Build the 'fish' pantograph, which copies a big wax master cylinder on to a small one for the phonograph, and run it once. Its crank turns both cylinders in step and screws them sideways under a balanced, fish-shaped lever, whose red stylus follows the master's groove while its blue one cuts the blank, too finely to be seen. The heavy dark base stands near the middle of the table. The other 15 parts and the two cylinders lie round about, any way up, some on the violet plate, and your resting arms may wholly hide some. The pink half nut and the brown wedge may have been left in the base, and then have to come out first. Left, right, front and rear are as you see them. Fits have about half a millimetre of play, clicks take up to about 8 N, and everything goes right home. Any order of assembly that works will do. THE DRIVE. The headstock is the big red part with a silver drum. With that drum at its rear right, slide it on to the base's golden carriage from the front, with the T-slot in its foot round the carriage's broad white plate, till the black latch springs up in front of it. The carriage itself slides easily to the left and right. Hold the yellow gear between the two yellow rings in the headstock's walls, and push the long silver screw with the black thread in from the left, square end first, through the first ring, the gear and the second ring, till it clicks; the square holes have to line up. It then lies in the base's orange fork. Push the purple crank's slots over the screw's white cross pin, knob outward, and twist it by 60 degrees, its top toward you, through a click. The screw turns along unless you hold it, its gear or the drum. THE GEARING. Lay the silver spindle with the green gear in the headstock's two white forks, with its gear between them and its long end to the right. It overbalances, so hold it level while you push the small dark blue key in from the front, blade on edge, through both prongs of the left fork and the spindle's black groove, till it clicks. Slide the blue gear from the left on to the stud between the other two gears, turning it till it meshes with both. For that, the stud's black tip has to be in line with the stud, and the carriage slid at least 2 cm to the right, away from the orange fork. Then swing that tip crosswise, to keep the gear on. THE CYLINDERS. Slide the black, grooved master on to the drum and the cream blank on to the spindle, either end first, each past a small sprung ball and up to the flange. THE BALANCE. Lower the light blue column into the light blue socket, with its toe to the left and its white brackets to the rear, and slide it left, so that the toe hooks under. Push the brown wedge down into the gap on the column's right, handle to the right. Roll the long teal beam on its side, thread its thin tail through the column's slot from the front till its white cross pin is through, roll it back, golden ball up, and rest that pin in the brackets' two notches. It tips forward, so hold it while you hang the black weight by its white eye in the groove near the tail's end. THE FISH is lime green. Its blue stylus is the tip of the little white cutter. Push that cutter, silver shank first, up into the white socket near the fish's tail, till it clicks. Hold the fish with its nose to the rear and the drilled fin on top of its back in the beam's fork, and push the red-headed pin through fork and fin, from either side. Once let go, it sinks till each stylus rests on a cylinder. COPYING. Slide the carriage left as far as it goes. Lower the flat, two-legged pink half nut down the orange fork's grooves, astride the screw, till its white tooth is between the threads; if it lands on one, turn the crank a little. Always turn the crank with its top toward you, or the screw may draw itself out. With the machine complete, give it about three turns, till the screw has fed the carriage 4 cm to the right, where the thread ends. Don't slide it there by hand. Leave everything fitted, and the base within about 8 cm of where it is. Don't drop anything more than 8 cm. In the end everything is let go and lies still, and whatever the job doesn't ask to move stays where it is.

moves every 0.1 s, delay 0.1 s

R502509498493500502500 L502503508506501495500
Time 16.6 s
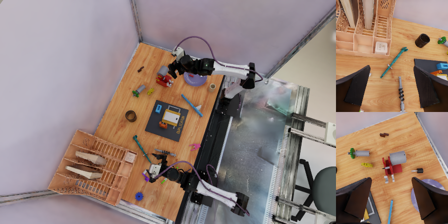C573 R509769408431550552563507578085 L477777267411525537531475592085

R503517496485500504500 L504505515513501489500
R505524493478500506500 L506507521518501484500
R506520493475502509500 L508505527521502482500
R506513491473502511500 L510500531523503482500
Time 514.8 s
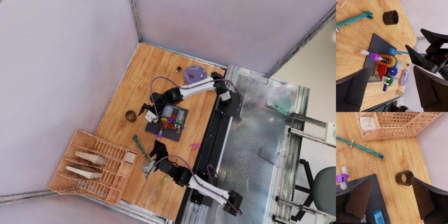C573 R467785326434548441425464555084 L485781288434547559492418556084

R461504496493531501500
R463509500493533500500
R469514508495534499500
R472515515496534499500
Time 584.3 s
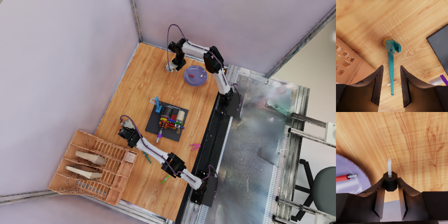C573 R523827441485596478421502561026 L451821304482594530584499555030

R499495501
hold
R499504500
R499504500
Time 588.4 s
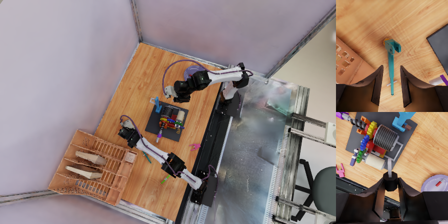C573 R519778355451587489481501598026 L451821304482594530584499555030

R472504463501498503490
R471511463502496502490
R472515464503494501490
R477505475502496504490
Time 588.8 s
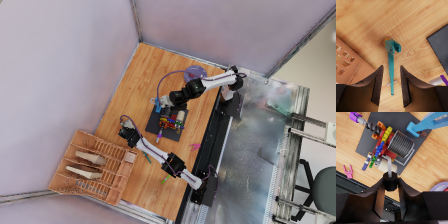C573 R515782343456589486475503597026 L451821304482594530584499555030

R478504473502496505490
R480506471502494505490
R478510463502492504490
R481508471502494504490
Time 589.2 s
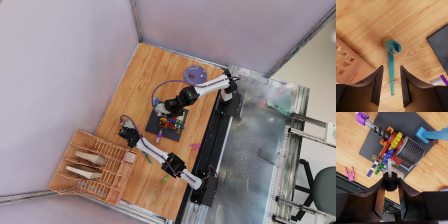C573 R511788335461591485470503595026 L451821304482594530584499555030

R482511471502493503490
R484511470502493503490
R483513463501491503490
R488510469501492503490
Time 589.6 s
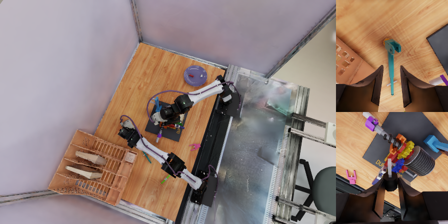C573 R507795327465592485464502593026 L451821304482594530584499555030

R492515469501492502490
R491514469501492503490
R489517463501491503490
R490512468501492504490
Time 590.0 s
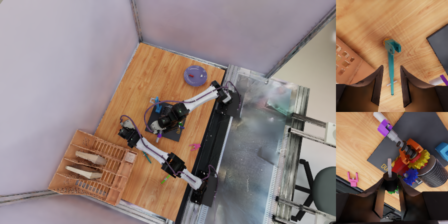C573 R507802320471594484457502590026 L451821304482594530584499555030

R493516467501492503490
R495516468501492502490
R494519464500491503490
R495514470500492503490
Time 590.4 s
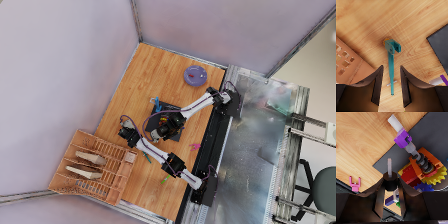C573 R506810311475595484451501587026 L451821304482594530584499555030

R499518470501492502490
R499518469501491502490
R499521465501491502490
R500517471500492502490
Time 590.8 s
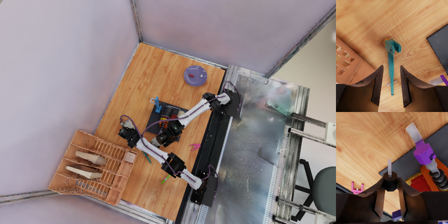C573 R507818304479596484444501583026 L451821304482594530584499555030

R502517474500493502490
R501513478500494502490
R498511479500495503490
R498512479500495503490
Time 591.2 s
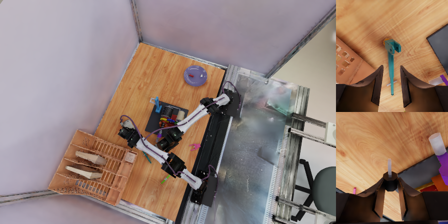C573 R509826299483597485440502580026 L451821304482594530584499555030

R500512482499495503490
R499508486499496504490
R497505488498497505490
R498504491499498504490
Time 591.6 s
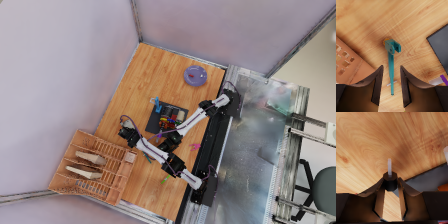C573 R509830295484597484437502578026 L451821304482594530584499555030

R500506493500498503490
R500506493500498503490
R500509494501498503490
R501511495501498502490
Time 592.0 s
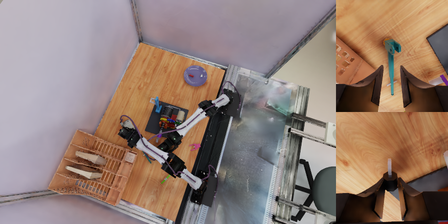C573 R508831295483597483437502578026 L451821304482594530584499555030

R502509495501498502490
R502507495501498502490
R502506495501498502490
R502504495501498502490
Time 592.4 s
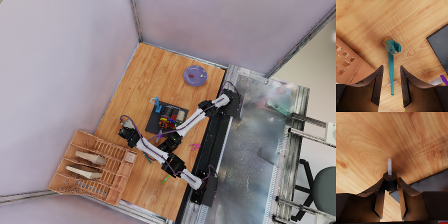C573 R508833295483597483437502578026 L451821304482594530584499555030

R502504495501498502490
R502504495501498502490
R502503496
R501502497
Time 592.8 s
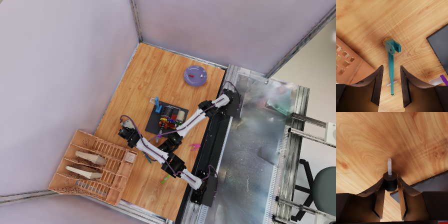C573 R509833294483597483436502577026 L451821304482594530584499555030

hold
R497499502
R497499503
R497499503
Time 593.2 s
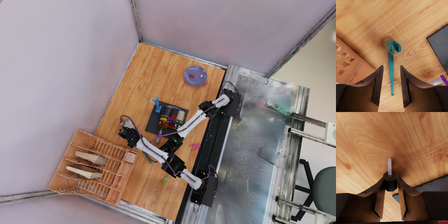C573 R509834292483597482435502576026 L451821304482594530584499555030

R498499503
R498499503
R499499502
hold
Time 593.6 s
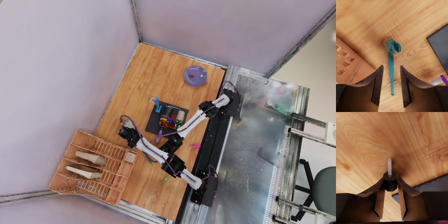C573 R509834293482597483435501576026 L451821304482594530584499555030

hold
R499499501
R497499501
R498499501
hold
R498499500500500500514
R498499500500500500514
R498499500500500500513
hold
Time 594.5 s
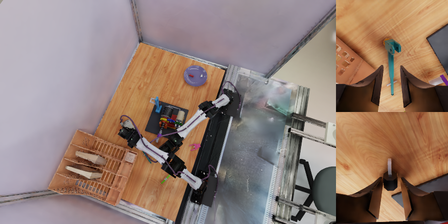C573 R509834293482597483435501576038 L451821304482594530584499555030

hold
hold
R501502502
R500493501
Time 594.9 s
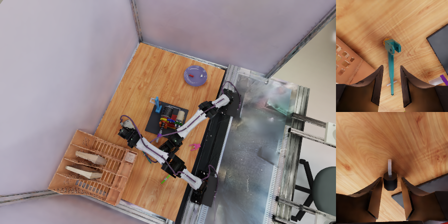C573 R508834292481597483435501576039 L451821304482594530584499555030

R499484500
R498470500
R499461500
R502471503
